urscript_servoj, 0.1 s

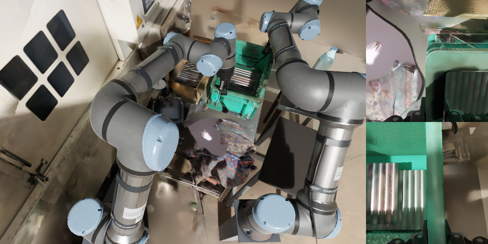R joints -96 -133 -56 -76 108 -73, 786 -446 181, 11 30 -95, 92 -39 -2, 21. L joints -121 -123 -70 -76 81 -99, 526 -212 184, -7 -14 -99, 92 -38 -1, 21. Camera -106 -22 996, 50 1 -86, -1 -100 -2
servoj([-1.6841, -2.3192, -0.9802, -1.3323, 1.8875, -1.2795]) # right
rq_move(194) # right
servoj([-2.1104, -2.1457, -1.2201, -1.3335, 1.4143, -1.7222]) # left
rq_move(194) # left

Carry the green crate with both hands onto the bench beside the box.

servoj([-1.6842, -2.3222, -0.9968, -1.2996, 1.8914, -1.2787]) # right
rq_move(255) # right
servoj([-2.1082, -2.1479, -1.2407, -1.3019, 1.4135, -1.7234]) # left
rq_move(255) # left
